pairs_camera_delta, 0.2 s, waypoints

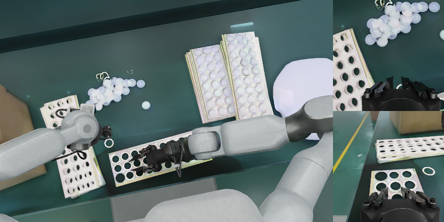R -122 193 1188, -78 32 54, -22 -94 25, 32. L -222 69 1178, 2 5 100, 100 6 -2, 20. Camera 1208, 0 -26 -96

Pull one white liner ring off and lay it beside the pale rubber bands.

R: position x=+3 y=+1 z=+4 rotation rx=-0.1 ry=+0.8 rz=-0.1 grip=-1 | L: position x=+0 y=+2 z=+1 rotation rx=-0.1 ry=-0.5 rz=-0.1 grip=+24
